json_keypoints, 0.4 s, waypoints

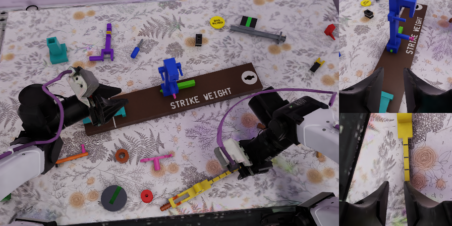R 132 -155 54, -28 60 -75, 93 35 -7, 24. L 318 119 145, 49 -87 -11, -87 -49 1, 28. Camera -47 19 813, 42 -2 -91, -7 -100 -1
{"right": {"points": [165.8, -227.6, 143.7, 111.5, -163.2, 55.5, 152.3, -147.8, 52.4]}, "left": {"points": [259.7, 222.7, 158.3, 297.2, 107.0, 145.0, 339.0, 130.5, 144.6]}}

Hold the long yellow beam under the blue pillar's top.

{"right": {"points": [173.1, -208.8, 127.6, 119.7, -139.3, 42.8, 159.9, -121.9, 43.1]}, "left": {"points": [259.8, 222.7, 158.4, 296.9, 106.8, 145.1, 339.3, 130.7, 144.6]}}
